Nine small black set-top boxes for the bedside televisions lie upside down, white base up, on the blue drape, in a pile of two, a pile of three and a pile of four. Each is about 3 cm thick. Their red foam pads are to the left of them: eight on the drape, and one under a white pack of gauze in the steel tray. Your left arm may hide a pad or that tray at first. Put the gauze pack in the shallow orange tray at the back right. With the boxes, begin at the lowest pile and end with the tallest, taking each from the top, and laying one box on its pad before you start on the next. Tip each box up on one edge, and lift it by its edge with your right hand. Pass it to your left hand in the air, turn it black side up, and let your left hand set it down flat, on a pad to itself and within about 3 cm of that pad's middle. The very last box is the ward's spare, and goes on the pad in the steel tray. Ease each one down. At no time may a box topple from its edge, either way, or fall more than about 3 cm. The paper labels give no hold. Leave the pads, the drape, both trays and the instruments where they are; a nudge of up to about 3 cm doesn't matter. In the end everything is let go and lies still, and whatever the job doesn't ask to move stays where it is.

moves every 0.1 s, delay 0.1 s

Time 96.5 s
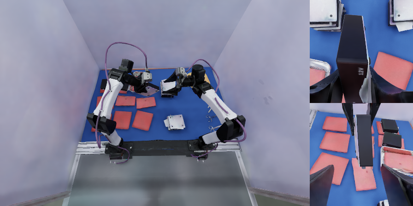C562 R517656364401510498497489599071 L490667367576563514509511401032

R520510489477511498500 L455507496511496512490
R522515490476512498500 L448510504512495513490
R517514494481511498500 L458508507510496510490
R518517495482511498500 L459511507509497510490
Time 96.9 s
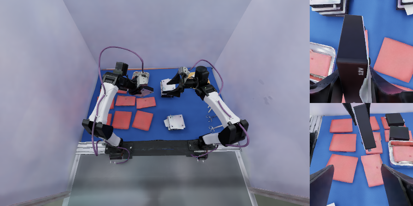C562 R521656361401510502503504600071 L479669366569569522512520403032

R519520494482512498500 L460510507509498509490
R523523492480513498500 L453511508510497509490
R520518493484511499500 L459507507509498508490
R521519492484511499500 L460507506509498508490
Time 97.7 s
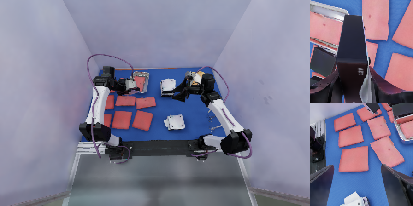C562 R531663356402513514518529594071 L455677372556575536516533407032

R523528488483511499500 L462509506509500508490
R526534487480512499500 L456510507509499508490
R522529489482510499500 L462507506508499507490
R521531486482509499500 L462509507508499507490
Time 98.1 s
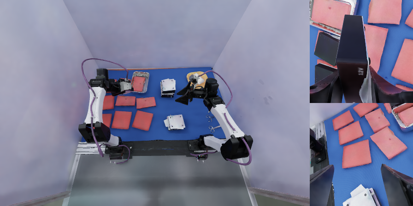C562 R537668354403515521526539589071 L444681374550576543517540410032

R522534484481509499500 L462510507508500508490
R525539481479510499500 L457513508508499508490
R521533482481508500500 L463509506507499508490
R519533480480507501500 L463511507508500508490
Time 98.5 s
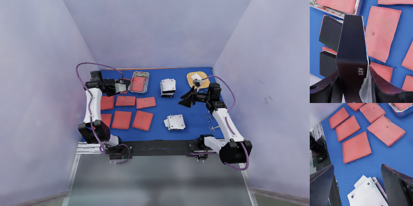C562 R544675352406518529534548581071 L432685377544576549517546413032

R519535479480506501500 L462513508508500508490
R521539477478507501500 L456517509508499509490
R517534479482506501500 L463514508506499507490
R515534477482505501500 L463515510507499508490
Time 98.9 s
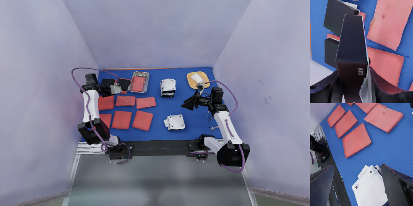C562 R550682349408522533540559570071 L421688379537575555517553417032

R515535476483506501500 L462519511507498508490
R517537476482507501500 L456524510507497509490
R513533477484505501500 L462521509506497508490
R511532477483505502500 L462520510508497510490
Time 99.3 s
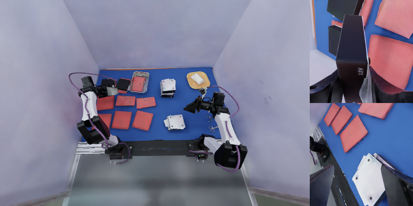C562 R555690346411527538545567559071 L411694382530574561516559421032

R510534476482505502500 L462521511509497512490
R512538475480507503500 L457525511511495513490
R508531478483505503500 L465518509509496511490
R507534477480507503500 L471516509510495512490
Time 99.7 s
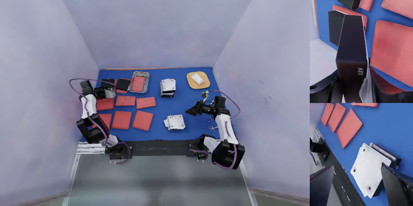C562 R559697342414531540549574547071 L402701384521571567514565426032

R506536477478508502500 L477512509511495513490
R506534479479508502500 L482510506510496512490
R503532481479508501500 L486511505506497509490
R501528483481508501500 L488506507505499507490
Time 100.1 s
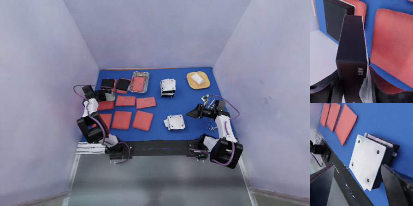C562 R562704339416535542550580534071 L397709384512569572511571430032

R499528484481508501500 L491508507503500505490
R500525486482508501500 L493515504
R500519490486507501500 L495517501
R500516491488506500500 L496516499
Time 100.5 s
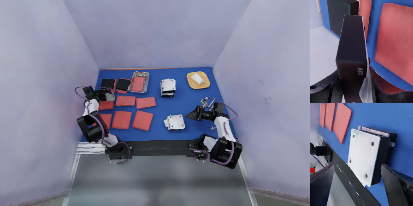C562 R561709337418540541551584521071 L395710387509566574510574433032

R499515491489505500500 L496513499499500502490
R498514491490505500500 L496513499
R497514491490505500500 L497514499498500501490
R497514491490505501500 L497515499
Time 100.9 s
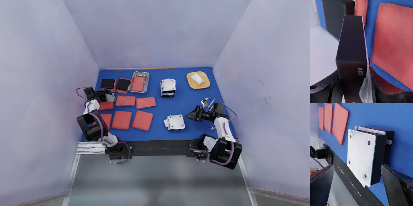C562 R562711337420542543552584515071 L395713387509567574510573433032

R497513491491504501500 L498512498
R498512492492503500500 L498509498
R499511492493502500500 L499507498
R499510491494501500500 L498506498
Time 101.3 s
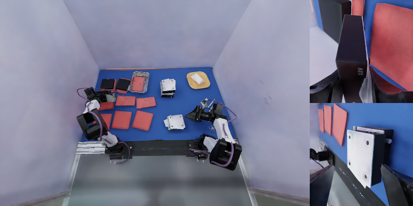C562 R561712337421543543552585511071 L394715387508567574510573432032

R499510491494502500500 L499506498
R499510491494501500500 L499506497
R499509492494501500500 L499506497
R499506494496501500500 L499504498
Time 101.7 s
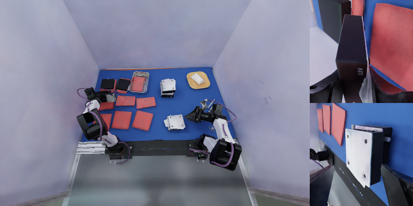C562 R561713336421544543552585509071 L394715387508567573510573432032

R499504495497501501500 L499502499
R499502496
hold
hold
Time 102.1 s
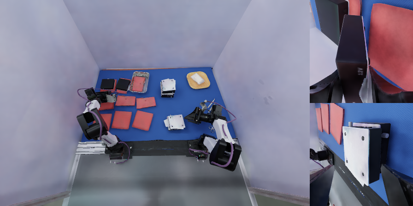C562 R561714334421545542552585506071 L394716387509568573509572432032

hold
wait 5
L501507493495500499490
L502514486490500499490
L502515482488500499514
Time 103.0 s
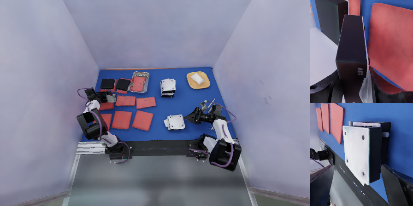C562 R561714334421545542552585505071 L395717386509569572509572431032

L502513482489500499500
L502512481490500499517
L502512480490500499506
L502514477488500498516
